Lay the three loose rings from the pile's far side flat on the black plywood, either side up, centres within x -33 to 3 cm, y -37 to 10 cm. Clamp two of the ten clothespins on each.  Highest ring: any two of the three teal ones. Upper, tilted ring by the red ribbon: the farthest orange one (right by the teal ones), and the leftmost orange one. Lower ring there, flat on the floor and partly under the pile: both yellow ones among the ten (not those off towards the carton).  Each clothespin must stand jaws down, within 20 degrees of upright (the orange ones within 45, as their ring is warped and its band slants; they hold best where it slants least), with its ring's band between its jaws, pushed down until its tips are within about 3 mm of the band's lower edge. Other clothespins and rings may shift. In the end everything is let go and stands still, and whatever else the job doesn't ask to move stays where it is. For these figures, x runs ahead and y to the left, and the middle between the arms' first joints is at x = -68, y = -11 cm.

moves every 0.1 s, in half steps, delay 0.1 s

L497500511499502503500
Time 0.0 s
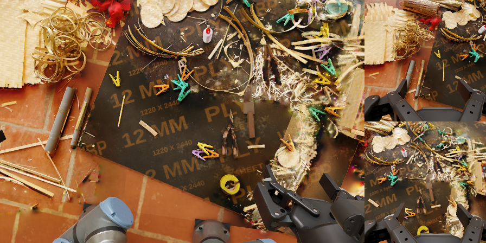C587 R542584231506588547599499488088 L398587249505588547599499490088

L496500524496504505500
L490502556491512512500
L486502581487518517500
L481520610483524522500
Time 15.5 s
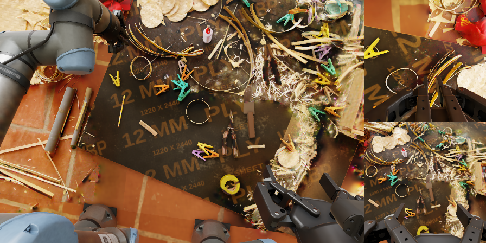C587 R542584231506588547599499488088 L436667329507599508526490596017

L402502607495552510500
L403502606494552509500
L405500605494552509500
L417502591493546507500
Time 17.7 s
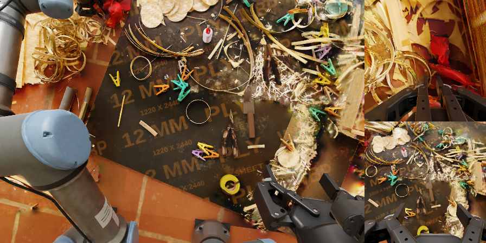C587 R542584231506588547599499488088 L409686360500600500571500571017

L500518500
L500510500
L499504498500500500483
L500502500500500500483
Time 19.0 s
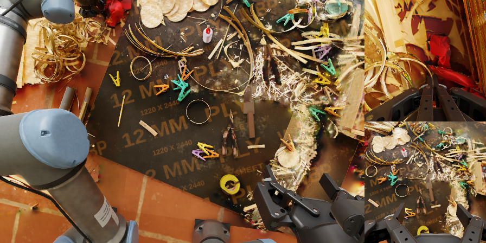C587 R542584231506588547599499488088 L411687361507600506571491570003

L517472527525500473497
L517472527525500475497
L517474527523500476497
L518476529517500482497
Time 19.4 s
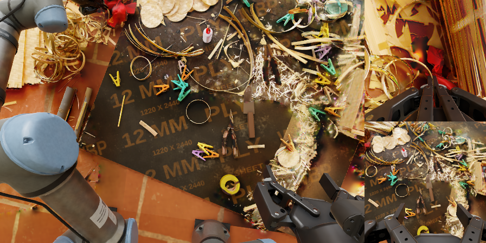C587 R542584231506588547599499488088 L414683366522595521567469567003

L521478530514500484497
L516482526510500489497
L512490519508500490497
L506476506
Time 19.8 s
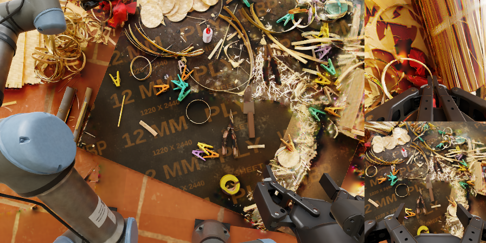C587 R542584231506588547599499488088 L418679371531590529564457564003

L503460498
L516442469498502504497
L530434449497506507497
L554452408495512510497
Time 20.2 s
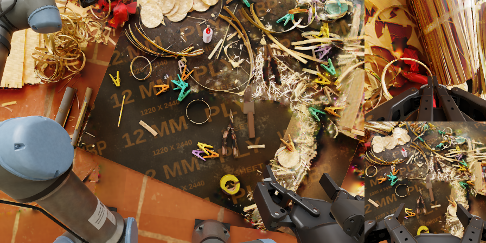C587 R542584231506588547599499488088 L421671367531591528565458563003

L566474389496514512497
L578496368494516513497
L578496368494516513497
L581496364492518514497
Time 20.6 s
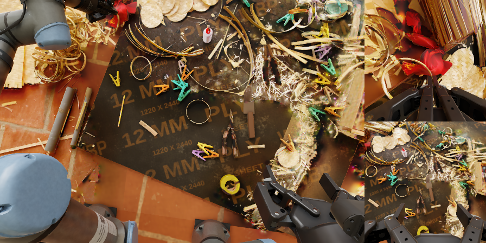C587 R542584231506588547599499488088 L434668345527594522574466558003

L581496364494518513497
L581496364493518511497
L581498364493518511497
L582496365491518512497
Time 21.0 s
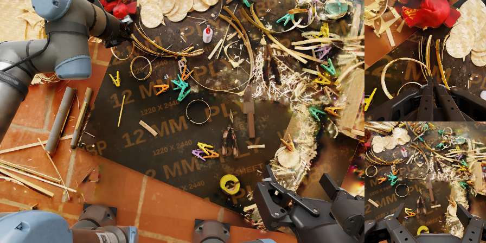C587 R542584231506588547599499488088 L446668324522596515582473551003

L581498364491518512497
L579498365490518511497
L580498362490518511497
L581506364490518511497
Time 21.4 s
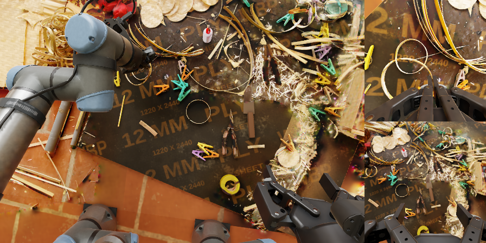C587 R542584231506588547599499488088 L463668296515599506589484542003

L580516362492518510497
L577540369491518508497
L576558371491518508497
L561568397493514507497
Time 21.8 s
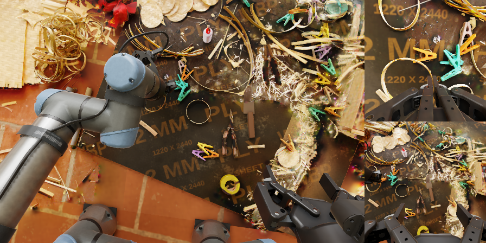C587 R542584231506588547599499488088 L477674272510600499594491532003

L549568419494510506497
L523552458497504502497
L512540478
L501524494
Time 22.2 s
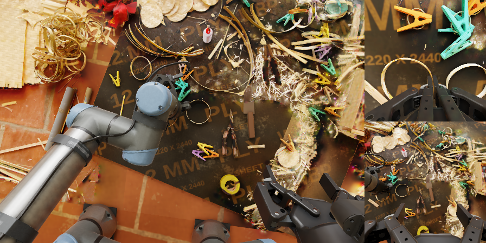C587 R542584231506588547599499488088 L483684261507600496596494528003

L501518497
L502508499500500500514
L500506500500500500514
L500502500500500500514
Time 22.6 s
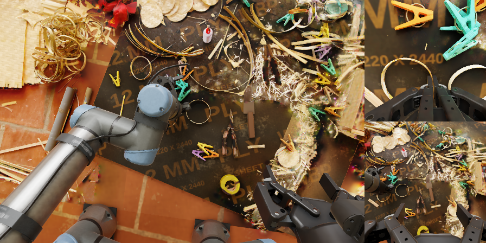C587 R542584231506588547599499488088 L484686261507600496596494528014

hold
hold
hold
L501486497499500503500
L504472495500498504500
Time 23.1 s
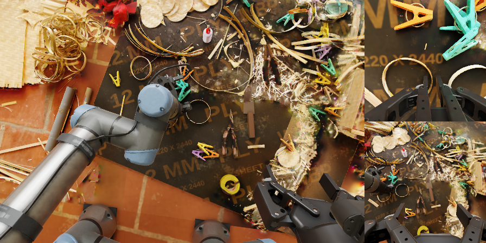C587 R542584231506588547599499488088 L483686260507600496596494528017

L522448479503488517500
L538434463505478527500
L565446434513464548533
L580466416520454560533
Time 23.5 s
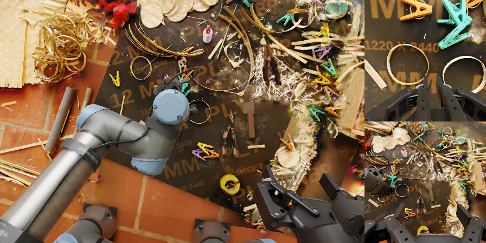C587 R542584231506588547599499488088 L489676255491600498592509539017

L596490401530448568532
L597496398534448571519
L591510407536454562506
L583516417537460557500
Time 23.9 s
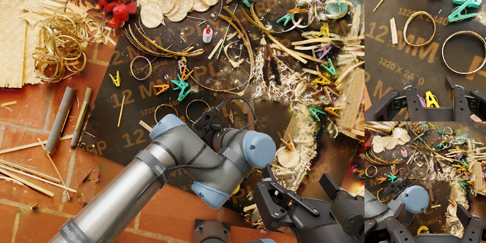C587 R542584231506588547599499488088 L507675236448585507564533569050

L556518442527474537500
L540512462518484526500
L516506483506494510500
L509502492503498505500
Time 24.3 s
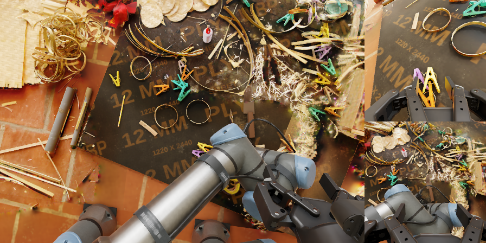C587 R542584231506588547599499488088 L515678228432572510548533581050

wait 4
L500508500
L501514497
L499524494499498498500
L498528489
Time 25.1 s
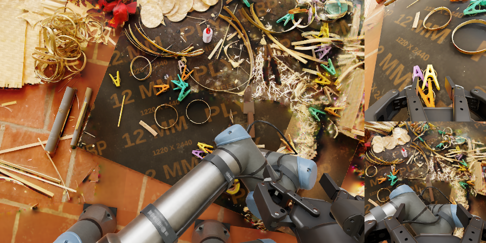C587 R542584231506588547599499488088 L515679227432572511548533581050

L497528488
L498522492
L499512494500500500492
L498508497500500500492
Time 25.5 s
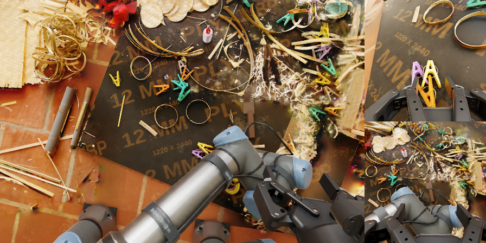C587 R542584231506588547599499488088 L514683226432573510548533581050

L499504498500500500480
L499502498500500500488
L500502500500500500488
hold
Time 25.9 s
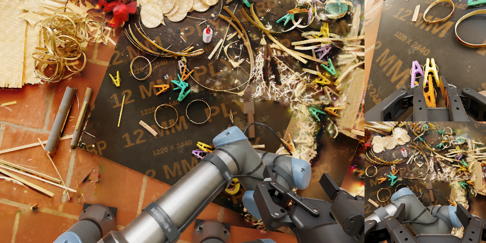C587 R542584231506588547599499488088 L514684226432573510548533581030

hold
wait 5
L500496500
L500490500
L499488498500500500470
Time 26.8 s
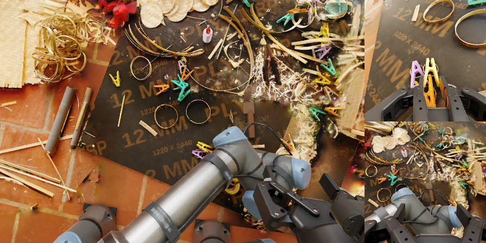C587 R542584231506588547599499488088 L514684226432573510547534581030

L502488499500500500470
L503492501500500500471
L503494501500500500484
L501498502502500499484
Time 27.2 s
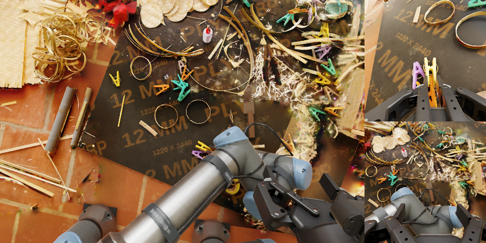C587 R542584231506588547599499488088 L514682226432573510547534581016

L500498500502500499484
hold
hold
hold
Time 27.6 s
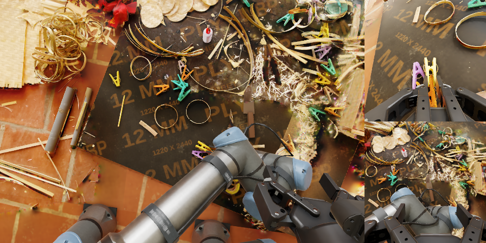C587 R542584231506588547599499488088 L514682226432573510548533581016

hold
L498482501499500498490
L495466503497500495490
L472438515486500481490
L449424524475500466490
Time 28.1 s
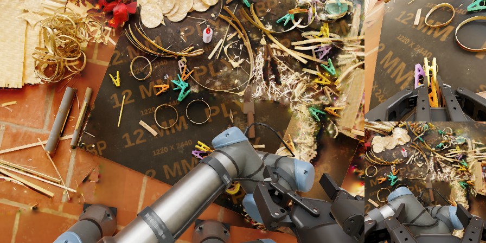C587 R542584231506588547599499488088 L513677226435575508549533581016

L413434542458504443490
L398458551449506428490
L380484560446508416490
L380494560447506413490
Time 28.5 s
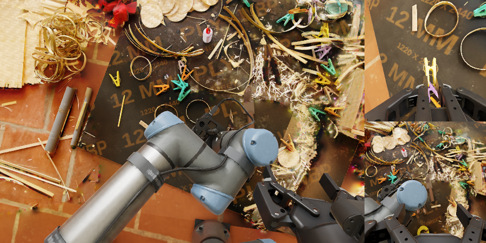C587 R542584231506588547599499488088 L496667235471594484565532569016

L378500561448506412490
L379500563449506409490
L389498556456506417490
L398498551462504423490
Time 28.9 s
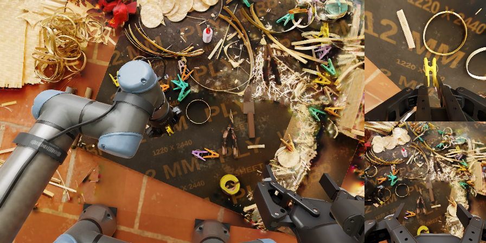C587 R542584231506588547599499488088 L476667245516589458579514560016

L429500537474502446490
L452500525483502461490
L480502510492502484490
L491502505498500492490
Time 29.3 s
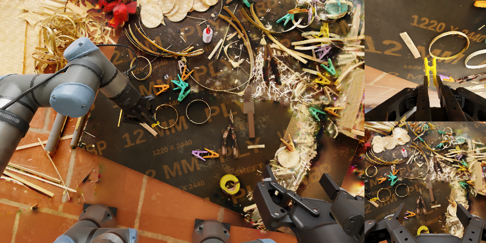C587 R542584231506588547599499488088 L463667251543570443582495557016

hold
hold
hold
hold
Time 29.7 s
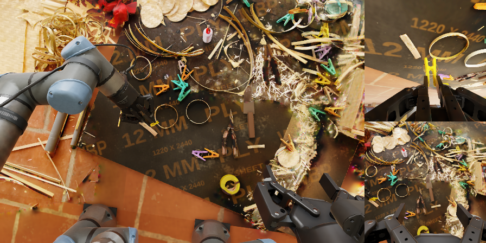C587 R542584231506588547599499488088 L463667251544570444582495557016

L500504500
L502508499
L502516499
L503522498
L502524499497500499490
L501522497
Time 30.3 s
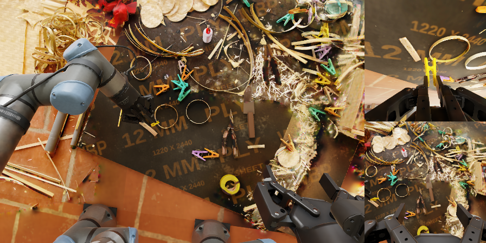C587 R542584231506588547599499488088 L464670251544570444582495558016

L501518497
L500512500
L500508500500500500514
L500506500500500500509
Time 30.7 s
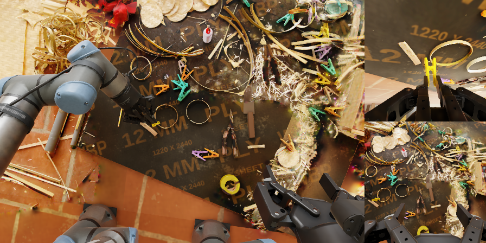C587 R542584231506588547599499488088 L464673251544570443582496558016

L500506500500500500509
L500508500
L500508500500500500506
L502508499500500500506
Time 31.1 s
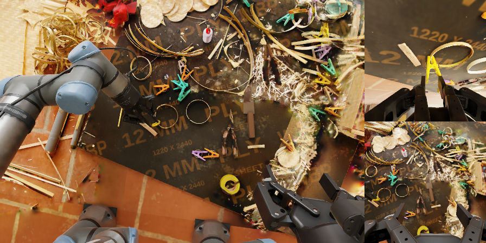C587 R542584231506588547599499488088 L464673251544570443582495558025

L500508500500500500506
L502508499
L500506500499500498519
L502504499499500498519
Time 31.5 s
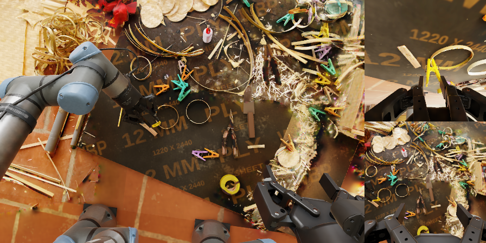C587 R542584231506588547599499488088 L464675251544570443581495558032

L500502500500500500518
L500502500500500500505
hold
hold
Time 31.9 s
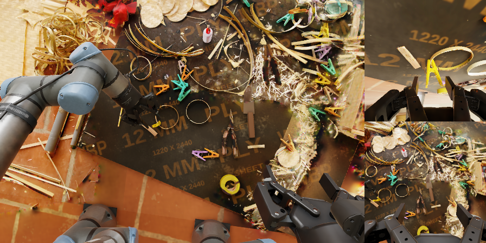C587 R542584231506588547599499488088 L464675251544569443581495558050

hold
L499486503502502499500
L497474507503504498500
L496458521519512488500
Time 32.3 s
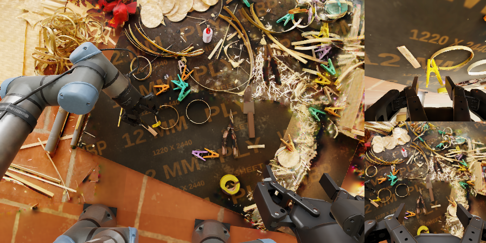C587 R542584231506588547599499488088 L464673251544569443582494557050

L496454531531520478500
L498466543555534464500
L502484548569544455500
L504498552582554454500
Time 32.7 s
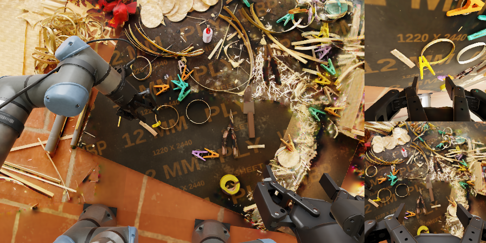C587 R542584231506588547599499488088 L463667258549575456587464535050

L502498553584556458500
L502498553588556464500
L502498553590556466500
L504500552591558472500
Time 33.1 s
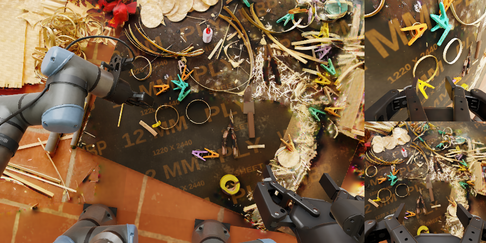C587 R542584231506588547599499488088 L464667267557580480576440477050

L504500552591558477500
L504514552594558485500
L502528553594556489500
L502548548587550496500
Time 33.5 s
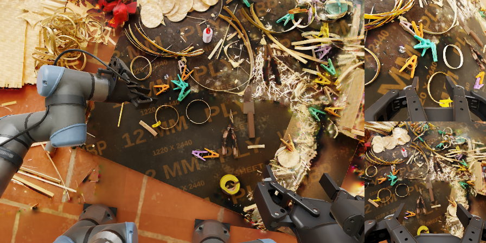C587 R542584231506588547599499488088 L465670277564577505551463422050

L502556541579544499500
L502548529557530500500
L500532519538520500500
L499514510516508499500
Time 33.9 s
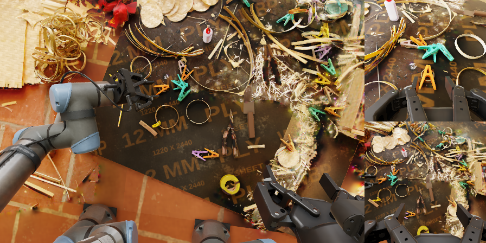C587 R542584231506588547599499488088 L465678283567572520531498405050

L499506503507504500500
hold
hold
hold
